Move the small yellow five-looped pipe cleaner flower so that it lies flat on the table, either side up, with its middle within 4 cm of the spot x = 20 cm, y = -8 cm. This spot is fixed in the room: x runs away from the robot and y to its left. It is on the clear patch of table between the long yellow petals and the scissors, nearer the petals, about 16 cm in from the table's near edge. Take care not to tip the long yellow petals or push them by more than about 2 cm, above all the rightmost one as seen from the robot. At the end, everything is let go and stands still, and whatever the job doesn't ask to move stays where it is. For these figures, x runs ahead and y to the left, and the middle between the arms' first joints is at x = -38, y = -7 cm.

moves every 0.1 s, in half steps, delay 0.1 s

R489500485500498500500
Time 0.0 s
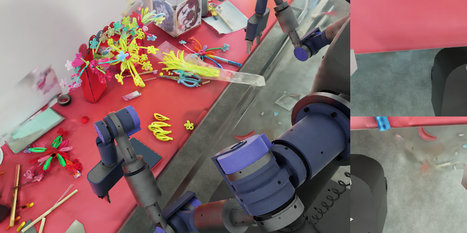C549 R593741570501600498557501582090e644725544 L456738378499600503558499581090e499725340

R476498471500496500500 L502502497
R451496438500490500500 L501502496
R430496412500486503500
R423496401500484503500
R423496401499484502500e444496458
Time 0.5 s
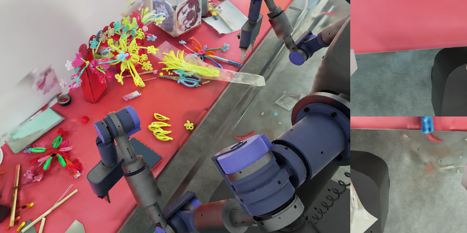C549 R583741555502600498550501587090e637726537 L455738378499600503558499581090e499725340

R422498403499484502500e444492458
R422498403502482501500
R423496401502482501500
R423496401499484502500
R423498401499484502500
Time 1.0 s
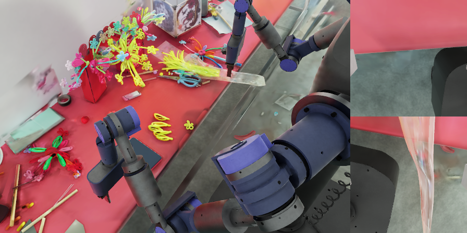C549 R562742529501600499536500593090e623723524 L455738378499600503558499581090e499725340

R423498401499484502500
R423498401500484500500
R423500401502484501500
R421500400500484503500
R423502401499484502500
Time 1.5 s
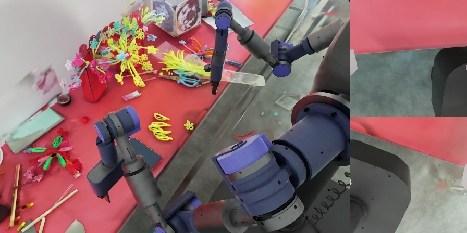C549 R542743503501600500522500598090e609717509 L455738378499600503558499581090e499725340

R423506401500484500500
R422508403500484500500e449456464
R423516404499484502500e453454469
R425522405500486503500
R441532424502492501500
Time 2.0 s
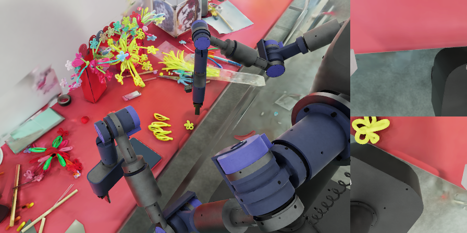C549 R522748478501600500507500600090e598707497 L455738378499600503558499581090e499725340

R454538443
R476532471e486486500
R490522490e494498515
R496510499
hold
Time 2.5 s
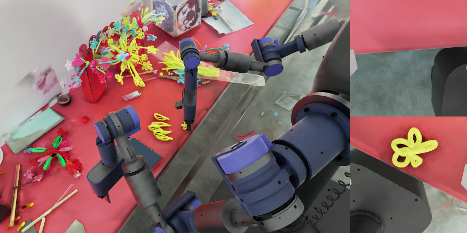C549 R515756467500600501504499600090e594702493 L455738378499600503558499581090e499725340

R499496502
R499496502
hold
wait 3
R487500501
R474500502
